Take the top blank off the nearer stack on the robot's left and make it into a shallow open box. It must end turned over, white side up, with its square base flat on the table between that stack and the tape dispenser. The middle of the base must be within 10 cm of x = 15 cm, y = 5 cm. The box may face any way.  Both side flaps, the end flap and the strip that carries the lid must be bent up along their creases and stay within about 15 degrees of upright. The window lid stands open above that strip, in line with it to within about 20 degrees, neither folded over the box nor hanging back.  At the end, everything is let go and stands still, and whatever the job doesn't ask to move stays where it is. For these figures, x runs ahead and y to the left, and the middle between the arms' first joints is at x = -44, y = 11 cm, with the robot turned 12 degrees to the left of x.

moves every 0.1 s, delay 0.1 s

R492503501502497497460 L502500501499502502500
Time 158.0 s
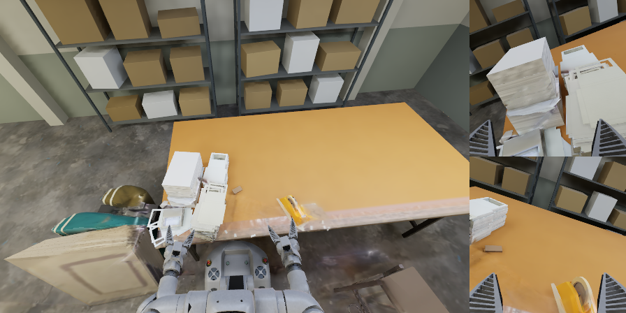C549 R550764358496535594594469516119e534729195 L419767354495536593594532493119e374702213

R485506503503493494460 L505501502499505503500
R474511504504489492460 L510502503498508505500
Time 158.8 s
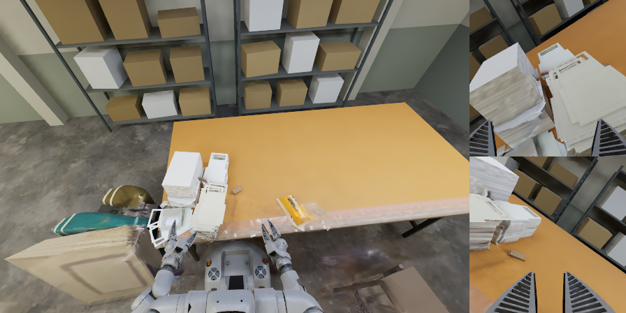C549 R529773361474525593574443536033e548735197 L426768357511543590583546468119e373700214

R465510507508486489500 L508499505498509507500
R465510507508486489500 L509498506498510507500
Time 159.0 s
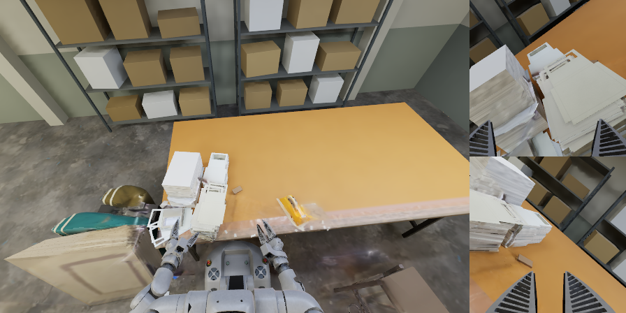C549 R522775362467522592566436539033e553738200 L428768358514545588579549462119e372700215

R465510507508486489500 L510500505498510508500
R466510508508486489500 L510502504498510508500e496506510
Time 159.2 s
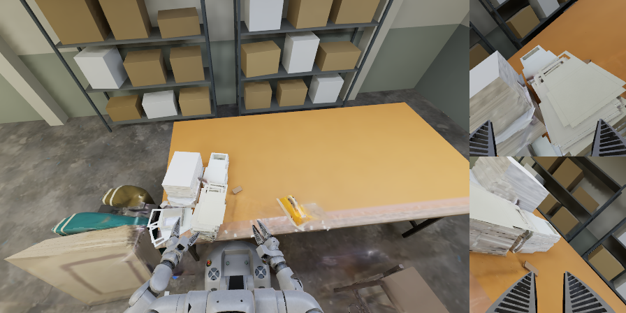C549 R516778363460520589557429542033e557742203 L430767359518547586573553456119e371700218

R466510508508486489500 L510503504497510507500e496508510
R465510507508486489500 L507499507498509507500
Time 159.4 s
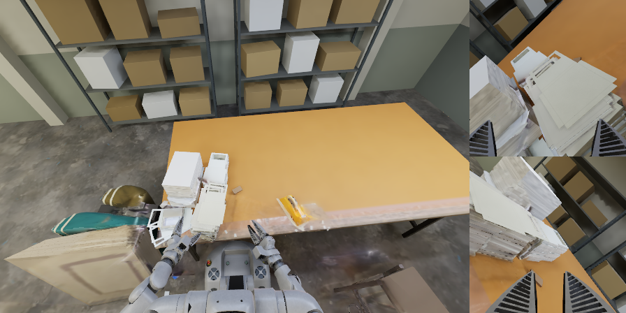C549 R509780364453519586547423543033e560746208 L432768359522550584567555450119e369700220

R466510507509487489500 L508499507498510508500
R466511508509487490500 L510502505497510507500
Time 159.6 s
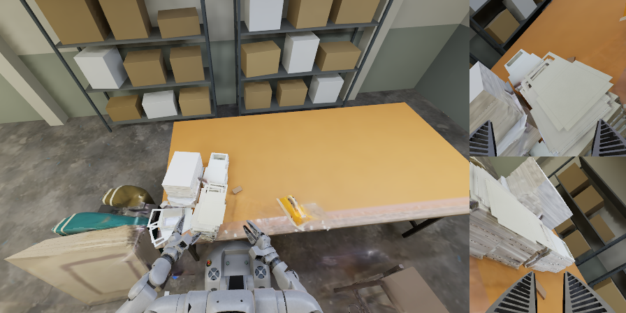C549 R502783365447518583537417542033e563749213 L434768361525553581560557445119e368700223

R467511508508487490500 L510502504497510507500e493500518
R480505506506492493500 L506502502499506504500e497504509
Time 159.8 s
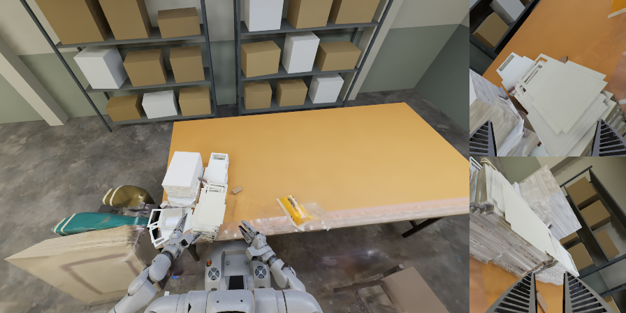C549 R495786366441518579528413541033e565752218 L436769361528556578554558439119e367699226

R483503505505493494500 L502498505500505504500
R479506504505492494500 L505500503499506504500
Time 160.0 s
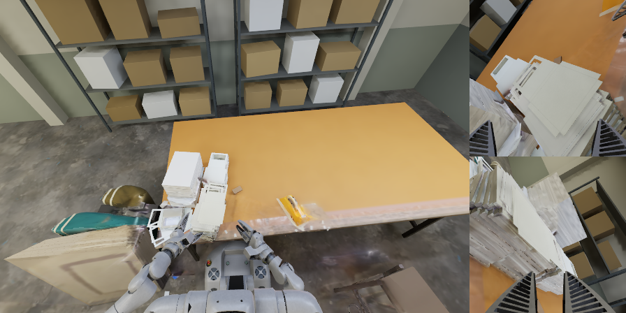C549 R493787367438518577523411539033e567754221 L437769362529557577550559437119e366699228

R479506504505491494500 L505499504499506505500
R487504503504494496500 L503501503499504503500
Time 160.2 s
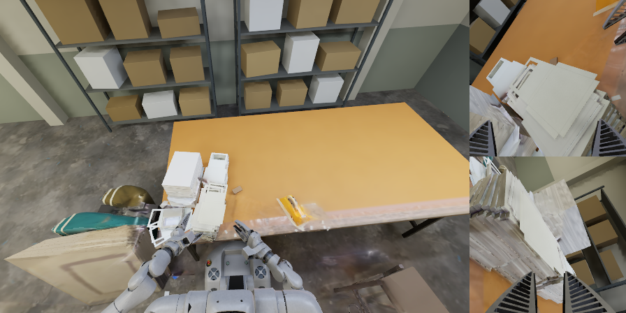C549 R488788367434518573517409537033e568756225 L438768362531558575546560435119e365698230

R490503503504495497500 L501501503499503503500
R489503502503496497500 L502500502499503503500
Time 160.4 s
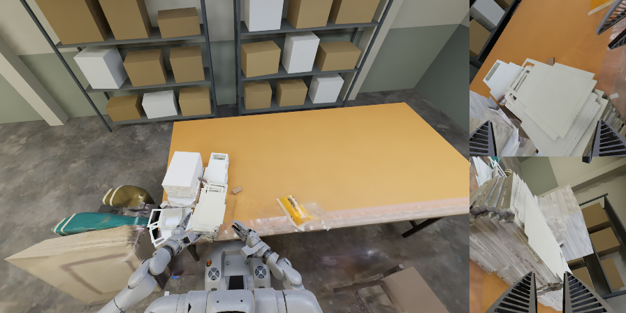C549 R487789368433517572514408536033e569757227 L438768363531559574543561433119e364698232

R490503502503496497500 L502500502499502502500
R491502502502497498500 L501501501499502501500e499503504
